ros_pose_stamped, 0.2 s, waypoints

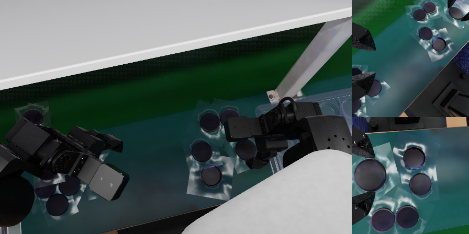R 270 -157 83, -2 20 -98, 99 -11 -4, 63. L 301 181 209, 0 -26 -97, -70 69 -19, 40. Camera 158 66 888, 29 -7 -95, -23 -97 0
right_pose: {position: {x: 0.2695, y: -0.1569, z: 0.0828}, orientation: {x: -0.744, y: -0.660, z: -0.061, w: 0.083}}
right_gripper: {position: 0.0629}
left_pose: {position: {x: 0.3010, y: 0.1809, z: 0.2090}, orientation: {x: 0.377, y: -0.917, z: 0.123, w: 0.049}}
left_gripper: {position: 0.0401}

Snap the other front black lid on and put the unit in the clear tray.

right_pose: {position: {x: 0.2439, y: -0.2723, z: 0.0703}, orientation: {x: -0.835, y: -0.548, z: -0.026, w: 0.040}}
right_gripper: {position: 0.0489}
left_pose: {position: {x: 0.3011, y: 0.1810, z: 0.2089}, orientation: {x: 0.379, y: -0.916, z: 0.121, w: 0.047}}
left_gripper: {position: 0.0386}
